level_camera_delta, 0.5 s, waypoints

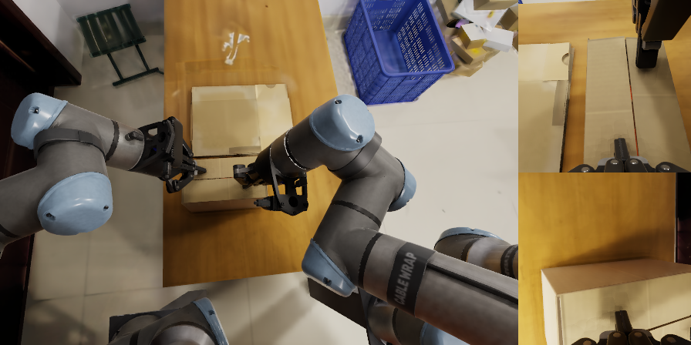R 3 594 158, -43 90 -4, -90 -43 -7, 1. L -103 593 187, 58 82 4, 7 0 -100, 0. Camera 743, 5 95 30, 100 -5 0

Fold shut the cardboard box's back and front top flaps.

R499504500500500501499 L500505500500500500500
